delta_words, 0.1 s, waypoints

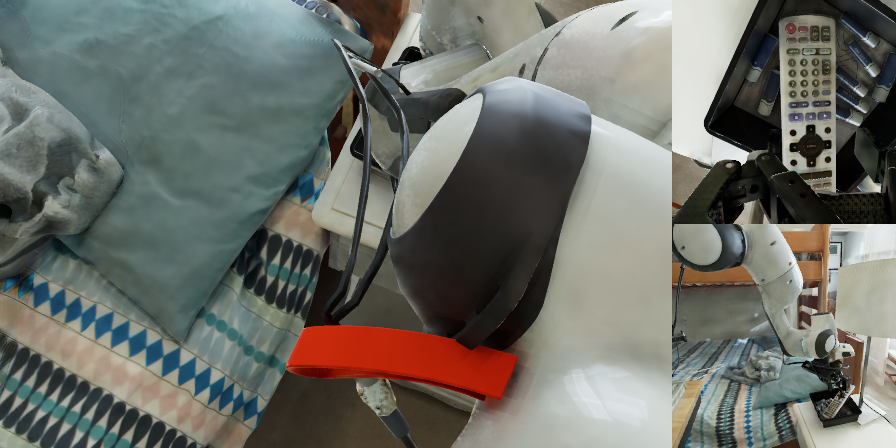R 137 861 548, 7 97 24, -100 8 -3, 59. Camera 1123, 0 91 41, 100 0 0

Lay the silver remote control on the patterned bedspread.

R right 1 down 8 away 8 tipaway 1 ccw 1 tipright 1 open 17
